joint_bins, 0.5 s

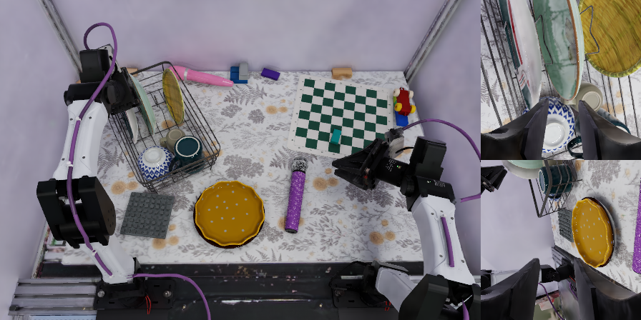R joints -15 61 43 -26 -59 45, 261 -210 220, 59 73 -35, -13 -35 -93, 36. L joints 6 100 95 -42 6 -16, 460 327 220, 70 -3 -71, 22 -94 26, 29. Camera -161 46 979, 50 -1 -87, -1 -100 1

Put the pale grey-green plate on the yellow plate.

128 128 128 128 128 128 107 128 128 128 128 127 128 83
